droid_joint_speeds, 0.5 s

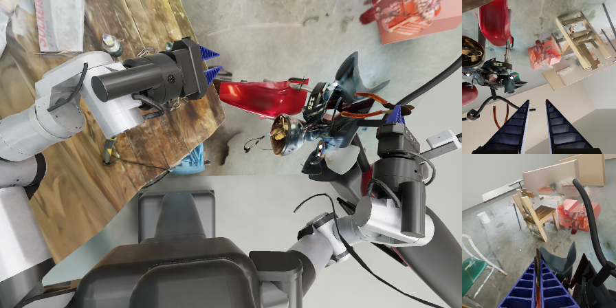R joints -12 -52 -53 -133 -42 90 -53, 394 -543 340, 87 -42 -26, -48 -84 -25, 8. L joints -79 42 -41 -96 72 57 -74, 502 -101 253, 44 -68 -58, 89 27 36, 26. Camera 300 -5 810, -3 -23 -97, 0 -97 23

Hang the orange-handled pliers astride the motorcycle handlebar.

[0.45, 0.01, -0.57, -0.15, 0.09, 0.19, -0.09, 1.00, 0.00, 0.00, 0.00, 0.00, 0.00, 0.00, 0.00, 0.74]
